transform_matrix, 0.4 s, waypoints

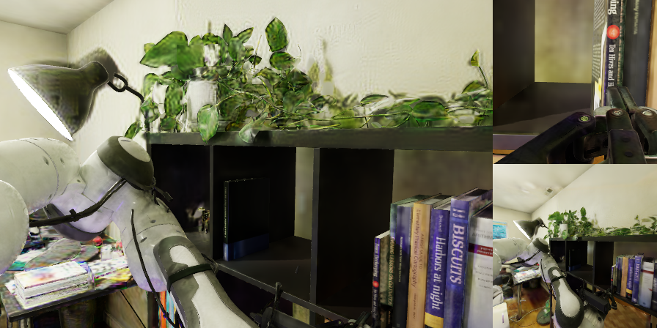R 559 -218 41, 97 -1 25, -1 -100 2, 3. Camera 23 -448 346, 72 69 -7, 70 -72 1
matrix: -0.248 -0.012 0.969 0.559 0.023 -1.000 -0.007 -0.218 0.969 0.021 0.248 0.041; gripper: 0.003

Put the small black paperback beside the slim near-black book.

matrix: -0.268 -0.030 0.963 0.623 0.005 -1.000 -0.030 -0.216 0.963 -0.004 0.268 0.046
